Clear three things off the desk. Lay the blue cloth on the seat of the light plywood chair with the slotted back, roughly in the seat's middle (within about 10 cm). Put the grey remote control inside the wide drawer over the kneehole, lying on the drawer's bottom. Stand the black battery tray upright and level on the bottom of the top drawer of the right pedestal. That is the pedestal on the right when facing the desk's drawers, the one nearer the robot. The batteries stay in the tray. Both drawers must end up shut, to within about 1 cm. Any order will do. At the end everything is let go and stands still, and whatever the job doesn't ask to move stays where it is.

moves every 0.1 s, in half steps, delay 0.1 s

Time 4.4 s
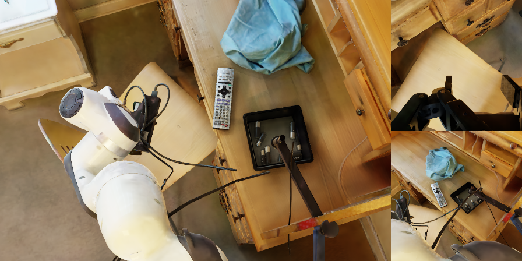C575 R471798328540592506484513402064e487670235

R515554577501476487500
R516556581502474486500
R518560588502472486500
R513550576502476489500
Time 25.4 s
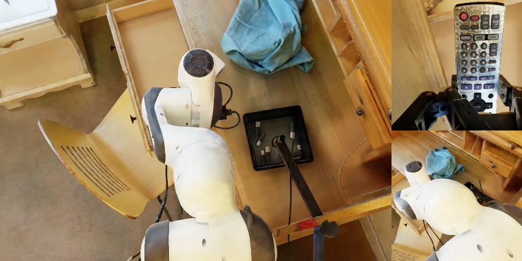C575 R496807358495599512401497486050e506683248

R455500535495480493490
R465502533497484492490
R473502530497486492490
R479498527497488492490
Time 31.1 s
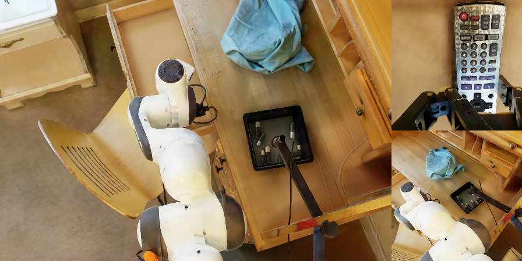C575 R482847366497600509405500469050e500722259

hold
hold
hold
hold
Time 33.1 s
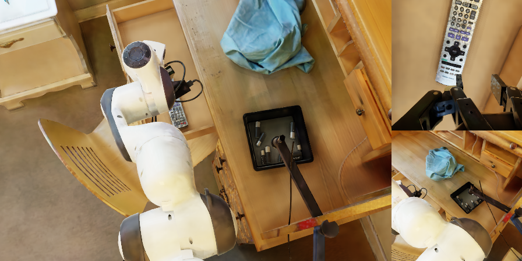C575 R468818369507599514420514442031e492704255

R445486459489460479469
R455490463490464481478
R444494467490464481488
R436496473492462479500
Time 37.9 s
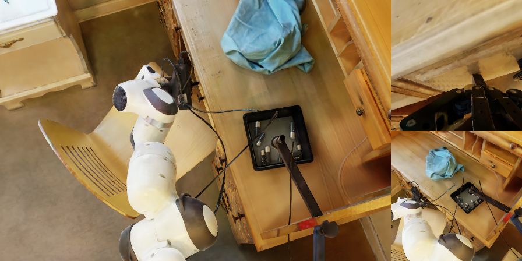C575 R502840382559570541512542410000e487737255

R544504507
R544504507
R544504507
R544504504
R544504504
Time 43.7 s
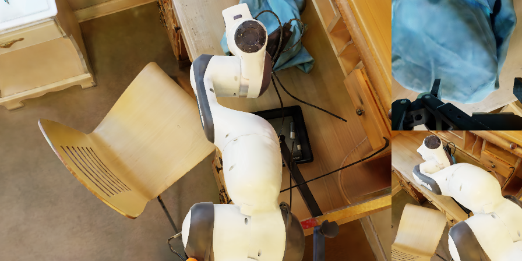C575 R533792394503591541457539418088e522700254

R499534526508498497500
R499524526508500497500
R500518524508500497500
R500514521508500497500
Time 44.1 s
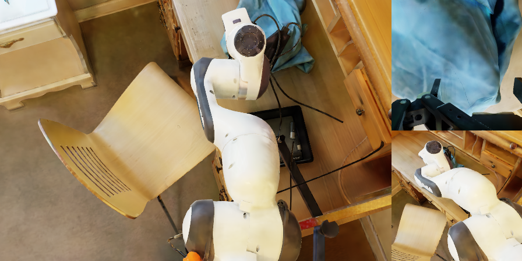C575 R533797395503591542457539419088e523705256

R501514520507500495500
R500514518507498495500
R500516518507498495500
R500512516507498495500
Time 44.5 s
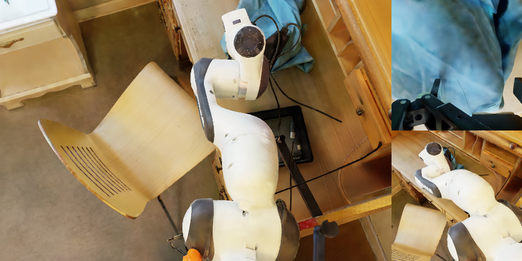C575 R533799397503591542457539419088e522708256

R499510513505500497500
R498508511505500497500
R498508509
R496508507
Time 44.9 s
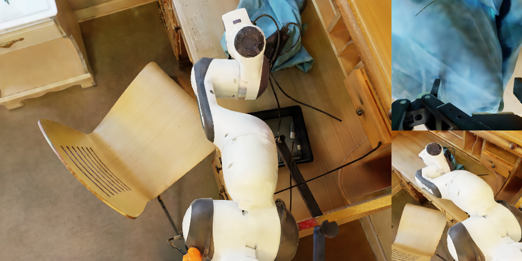C575 R533800397503590543457540419088e522709257

R496508507
R498508506
R499508504
R501506501
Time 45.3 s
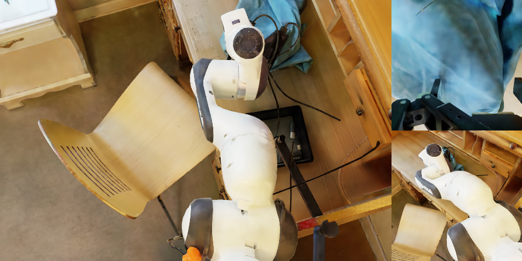C575 R533800398503589545458542420088e522709257

R501506499
R503504497
R503504497
R503504497
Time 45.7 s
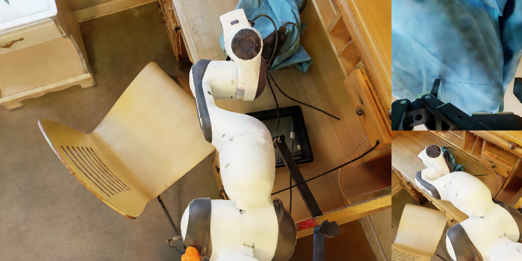C575 R532800399504589545458542420088e522710257

R503504497
R503502497
R503502497
R503502497
R503502497
R503502497499500499460
R503502497499500499460
R503502497499500499460
R501508493497500500460
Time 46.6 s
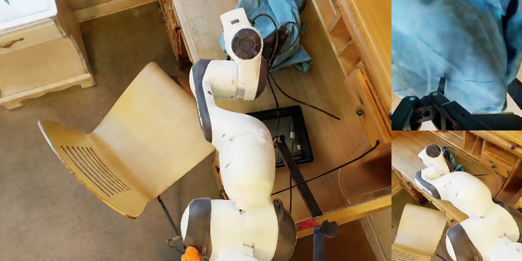C575 R533799399504589546458543420068e522710257

R499510492497500500460
R499510492497500500460
R499510492497500500460
R499510492497500500460
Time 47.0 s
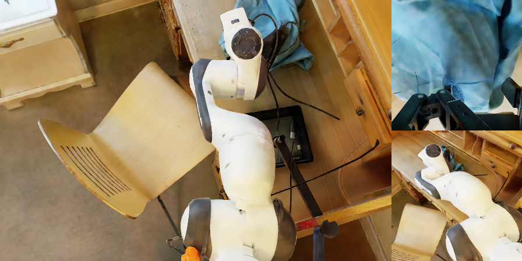C575 R533799399504589546458543420064e522710257

R499510492
R499510492
R499510492
R499510492
R499504492
R499496492
R499478492
R499458492
R499428489
R499400483496498499460
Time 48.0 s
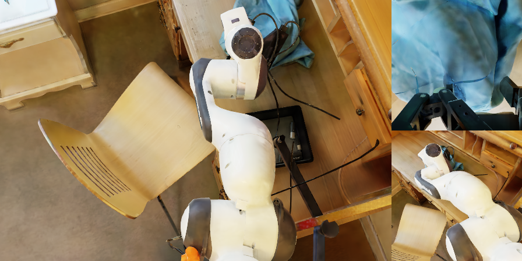C575 R533797400504588547457544421055e522708257

R499372477494498500460
R497352470494498500460
R492342464493498502460
R487342454493500502460
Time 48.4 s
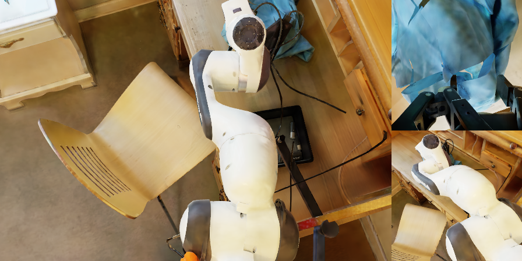C575 R534782401505588548458545421052e521701255

R474348445492500503490
R459354437492498503490
R449360431492498503490
R442362427492498503490
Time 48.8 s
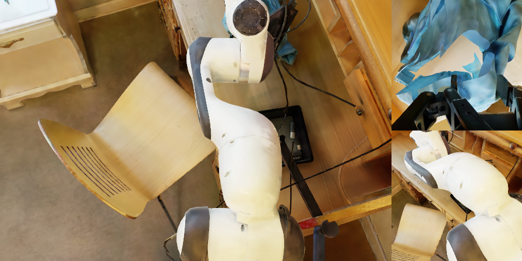C575 R531763398506588547458545421052e520689250

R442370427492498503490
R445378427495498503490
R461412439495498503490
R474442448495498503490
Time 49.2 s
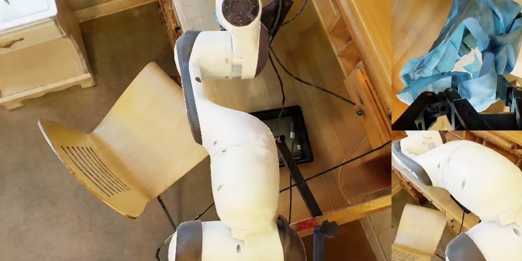C575 R524747393505588547458545421050e518679245

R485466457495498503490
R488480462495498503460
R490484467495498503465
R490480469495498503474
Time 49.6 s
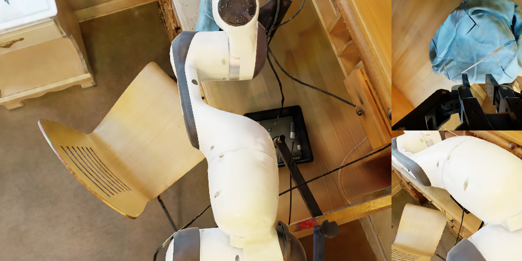C575 R524746391505589546458544421017e517675242

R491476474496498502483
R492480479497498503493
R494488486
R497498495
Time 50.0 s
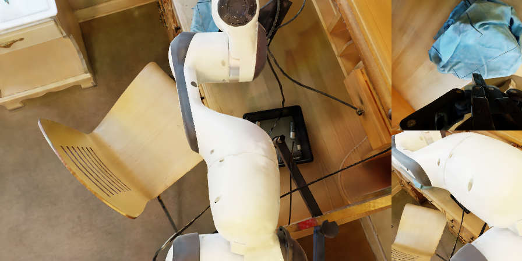C575 R523742388504589545457542420000e517672241

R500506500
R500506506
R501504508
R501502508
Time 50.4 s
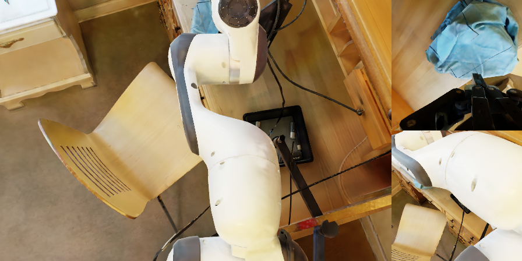C575 R523743387504590544457542420000e517671240

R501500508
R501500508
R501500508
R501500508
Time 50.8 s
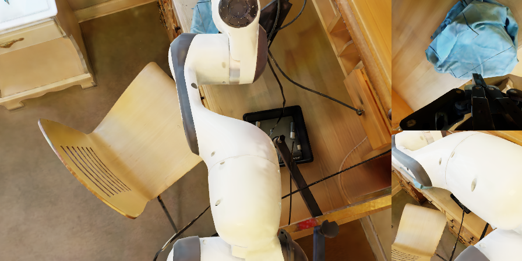C575 R523743387504590544458542419000e517671240

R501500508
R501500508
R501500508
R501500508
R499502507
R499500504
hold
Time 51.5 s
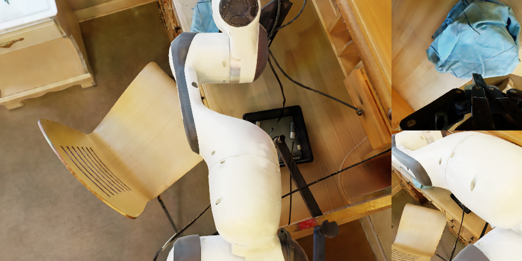C575 R523743388504589545458542420000e517672240

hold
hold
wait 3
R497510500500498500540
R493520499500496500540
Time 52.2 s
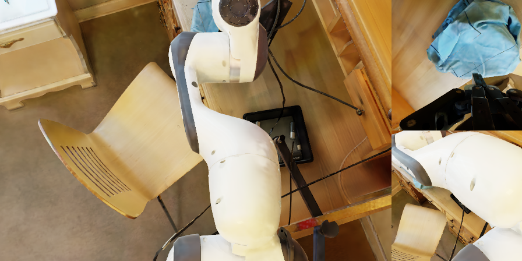C575 R523743388504589545458542420002e517673241

R486544498500490500540
R479564497500484500540
R473584495500480500540
R471594493500478500540
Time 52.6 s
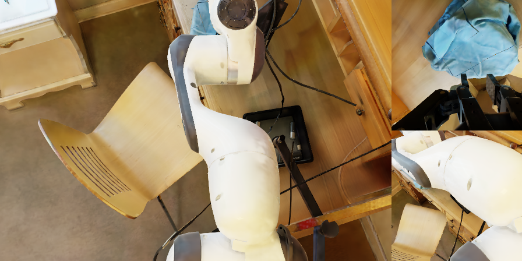C575 R519750388501590544464542417037e518674242

R480572493501484501540
R478570491501482501540
R478568491501480501533
R481554491501484501525
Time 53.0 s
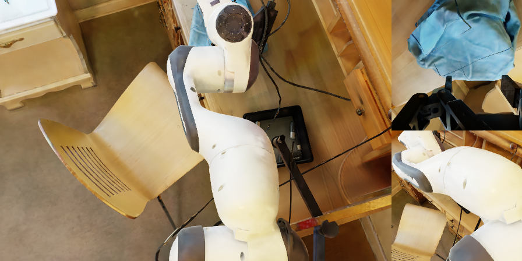C575 R516762388496590544472542413072e519678244

R481556491501486501516
R481552491500486500507
R481550491500486500500
R484544491501488501500
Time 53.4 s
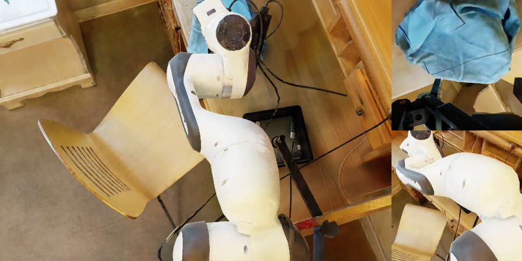C575 R513770388493590544479541412088e520681246

R487538491501490501500
R490530491501492501500
R491524492501492501500
R491520492500494500500
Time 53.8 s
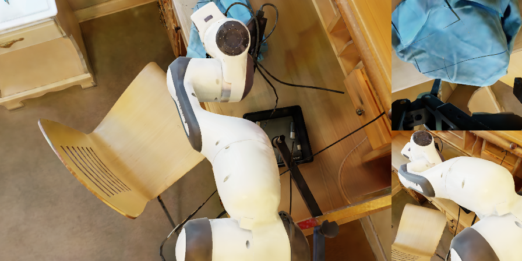C575 R512775388491590544482542411088e521683247

R491520492500494500500
R491520492
R490518494501494501500
R493514493
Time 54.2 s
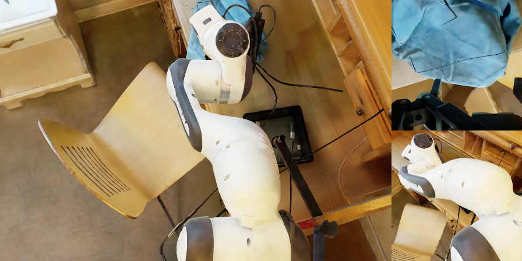C575 R511778387490590543485541410088e521684248

R495510493
R498506493
R498502493
R495502493
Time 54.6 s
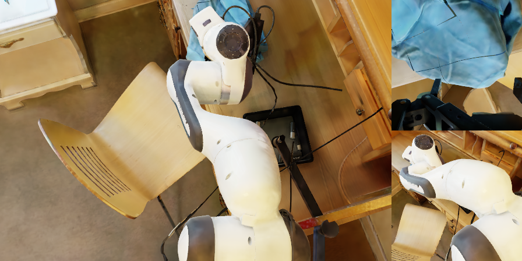C575 R510779388489590543486542410088e521685248

R497502492
R498502493
R500500494
R501498496
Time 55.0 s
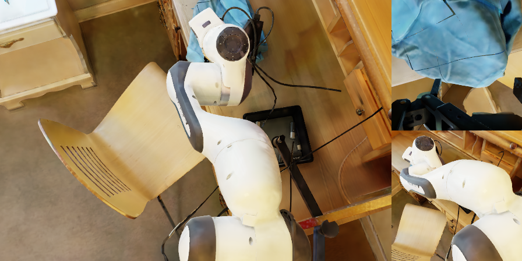C575 R510780387489589544486542410088e522685248

R501496496
R501494496
R501494496
R501496496
R500496497
hold
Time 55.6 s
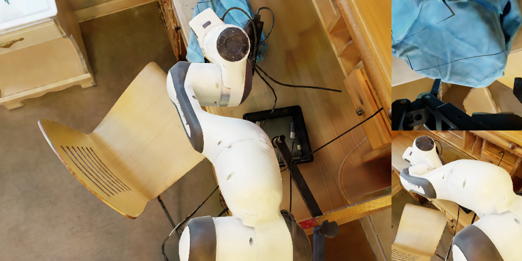C575 R510779387489589544486542410088e522684248

hold
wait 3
R500508500
R500516503
R499536507
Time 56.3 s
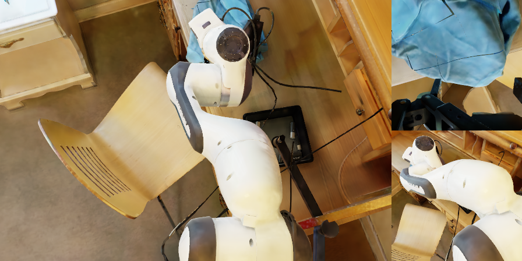C575 R510779386489589543486542410088e522684248

R499554513
R500574518
R499586526
R500570530
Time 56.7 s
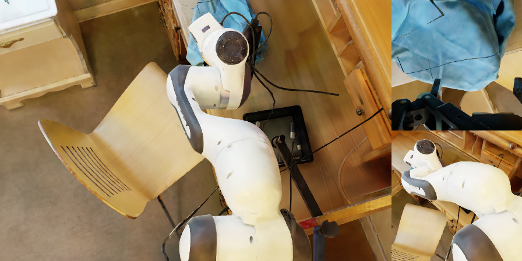C575 R509787385488590542485540409088e522687249

R501564535
R501556538504500496500
R501552538505500494500
R501548538505500494500
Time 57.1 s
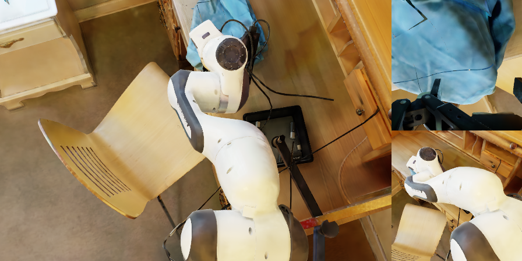C575 R509795386487590541485539409088e522692251

R502544537507500495500
R502538534507500495500
R503534532505500494500
R505528531504500496500
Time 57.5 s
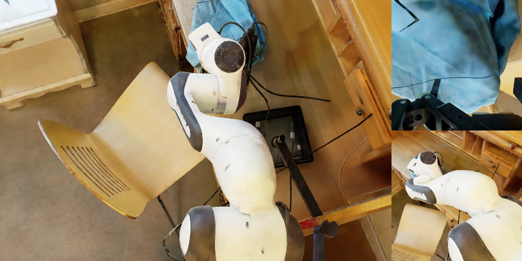C575 R509799387487590542485540410088e522695253

R503528530504500496500
R503528530504500496500
R502530528504500496500
R502526528505500494500
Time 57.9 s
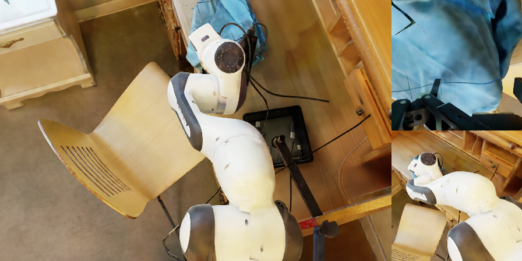C575 R509801388487590542484540410088e521697254

R503522527505500494500
R503520524504500493500
R501520523502500494500
R503520521502500494500
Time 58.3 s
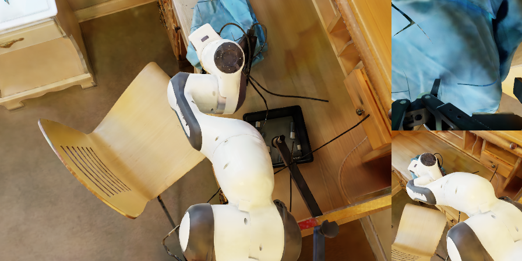C575 R509801388488590542485540410088e521698254

R503520521
R504518520
R504514514
R505512510
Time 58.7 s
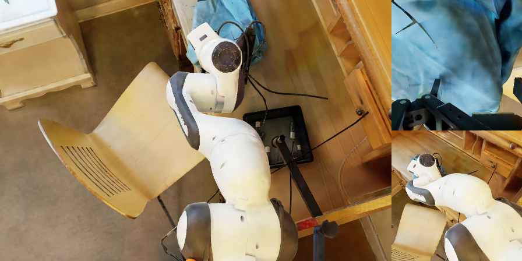C575 R508802391489589543486542410088e520700255

R504510504
R504510501
R506510500
R504510498
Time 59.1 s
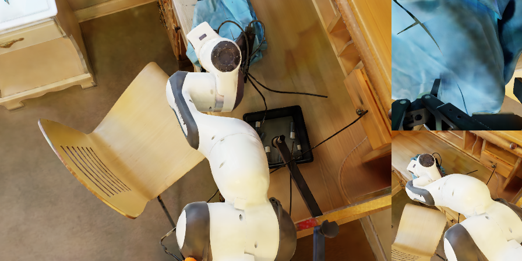C575 R508803391489589544486542410088e520701255

R504510498
R504510498500502500460
R504510498500502500460
R504510498499502499460
R502520489496500499460
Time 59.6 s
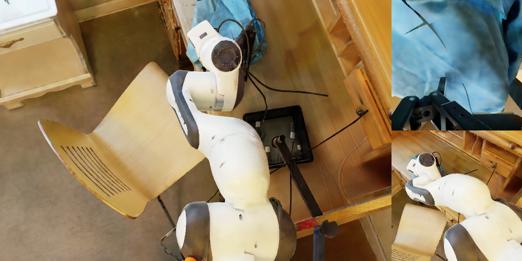C575 R509800393489588546486544412069e520701255

R499528483494500500460
R499532480493500499460
R499532480493500499460
R499532480493500499460
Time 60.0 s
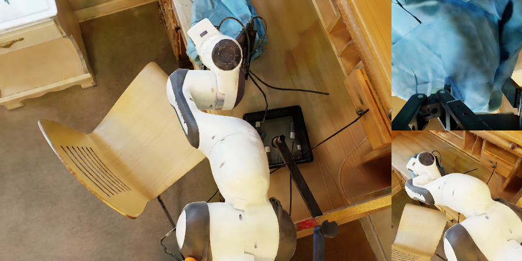C575 R509800394489588546486545412065e520701255

R499532480493500499490
R499532480493500499490
R499532480493500499490
R499532480493500499490
R499532480493500499490
R499532480493500499490
R499532480493500499490
R499532480493500499490
R499532480493500499490
R499532480493500499490
R499532480493500499490
R499532480493500499490
R499532480493500499490
R500532479493500499490
R500528482493500499490
R500524482493500499490
R500512484493500499490
R500500484493500499490
R501486487493500499490
R501472490492500501490
R504452490492500501490
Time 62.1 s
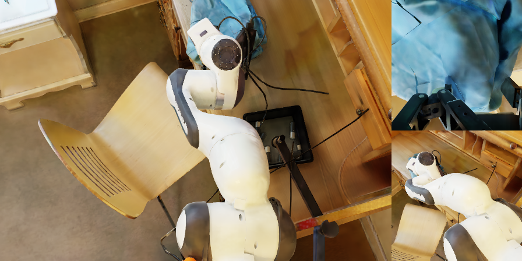C575 R509799394489588546486545412061e520701255

R505434491493500499460
R508410491494500500460
R511390491494500500460
R515374489494500500460
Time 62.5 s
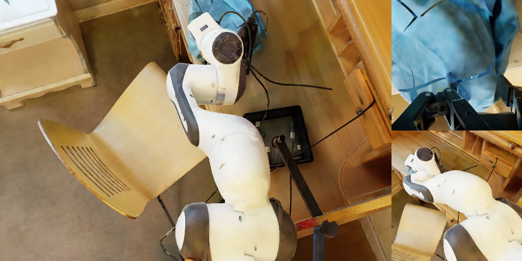C575 R510792395490588546487544411053e520698254

R516366488495502503460
R515364484495502503490
R511366478493500505490
R507366474495500506490
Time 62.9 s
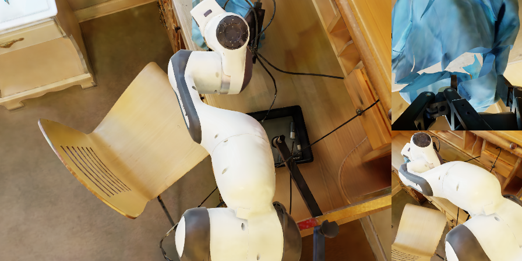C575 R513775396492589546487544411052e520691251

R504364469495500506490
R501362466495500506490
R498360460495500506490
R498370460495498506490
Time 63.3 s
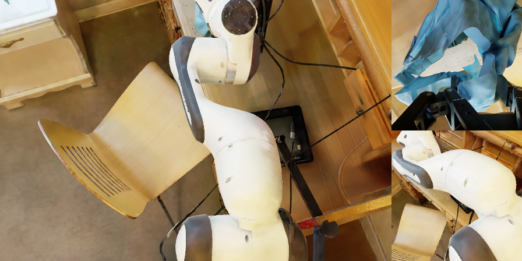C575 R515758395492589546486544411051e520684248

R496382462495498506490
R495416466495498506490
R494446471496498504490
R493468475496498504490
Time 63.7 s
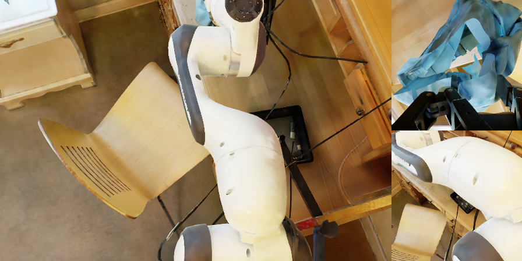C575 R515746393492589545486544411051e520679245

R493480478496498504490
R493480478495498506490
R493480478496498504490
R494478479
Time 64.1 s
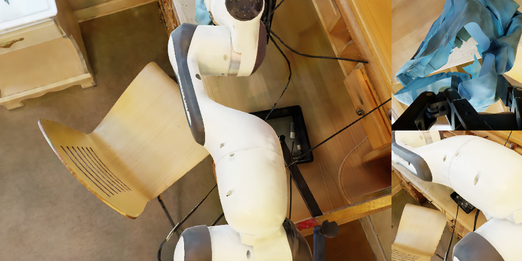C575 R514746392491589544485543411051e520678244

R496480483
R498488487
R499496492
R501504496
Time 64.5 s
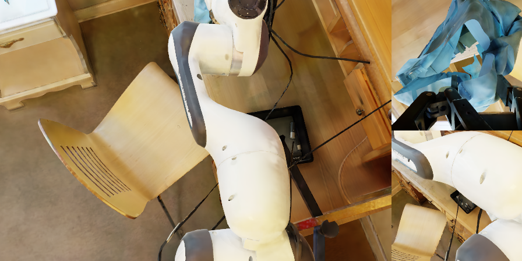C575 R514742390490589544486542410051e521676243

R500506500
R500504503
R500500506
R500498506
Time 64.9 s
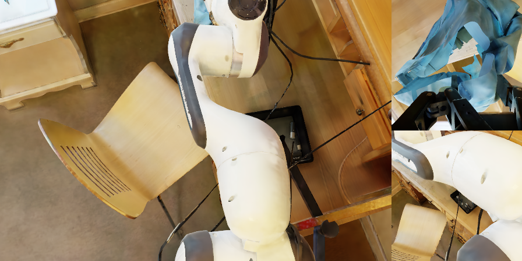C575 R514743389490590543486541410051e521675242

R500498506
R500498506
R500498506
R500498506
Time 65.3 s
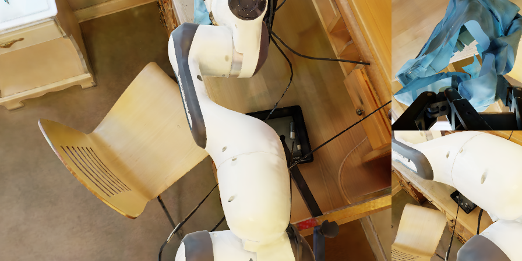C575 R514743389490590543486541410050e521675242

R500498506
R500498506
R500498506
R500498506
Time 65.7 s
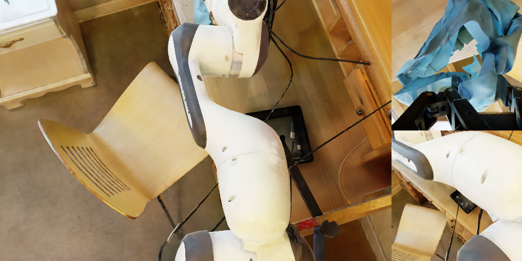C575 R514743389490590543486542410050e521675242

R500500506
R502500504
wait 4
R500504503
R500504503
R488504492500496500490
R476504482500494500490
R455506460499488499490
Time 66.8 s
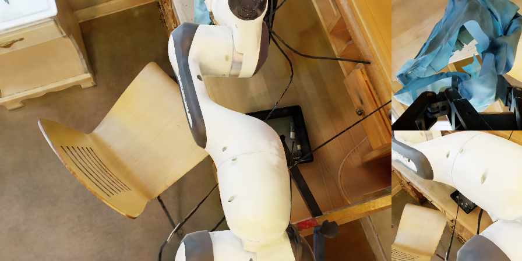C575 R514743390489589544487542410050e520675242

R437508439499484499490
R435504426497484497490
R432500413497482497490
R435498405496482496490
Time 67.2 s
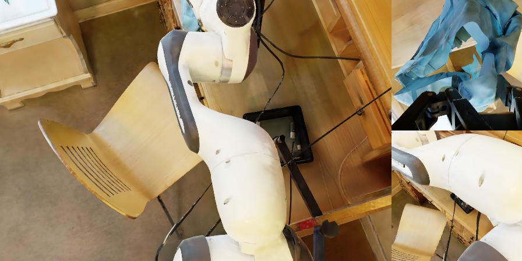C575 R504744385486589543494543410050e519671239

R434500399497480495490
R455500415497486495490
R457502413497486495490
R454504411497486495490
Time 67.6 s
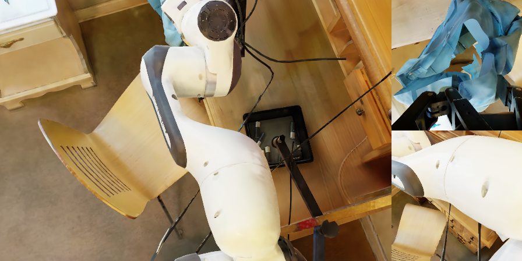C575 R494744377483590541503542409050e517665234

R445504406497482495490
R458502420498488496490
R457506419498486496490
R455510415498484496490
